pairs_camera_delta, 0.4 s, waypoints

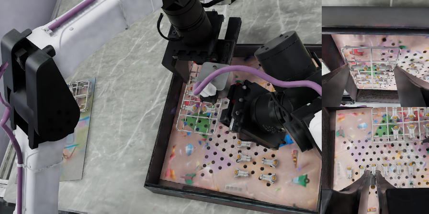R 133 40 704, -51 16 85, 29 -89 35, 11. L 85 -59 804, 36 41 83, 89 10 -44, 76. Camera 718, -39 -42 -82

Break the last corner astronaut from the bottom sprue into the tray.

R: position x=+34 y=+11 z=+4 rotation rx=+3.5 ry=-3.9 rz=-1.8 grip=-11 | L: position x=-2 y=-4 z=-26 rotation rx=-0.9 ry=+2.4 rz=-1.0 grip=-40
